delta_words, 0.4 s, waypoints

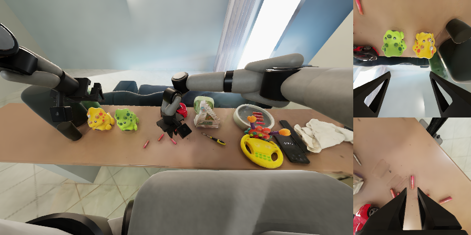R -16 433 300, 12 98 -13, -78 1 -63, 24. L -327 263 342, -2 89 46, -100 -1 -3, 90. Base. Camera 491, 0 73 69, 100 0 0

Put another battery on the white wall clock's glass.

R left 4 down 44 tipaway 0 open 2 L right 0 open 1 B500500500
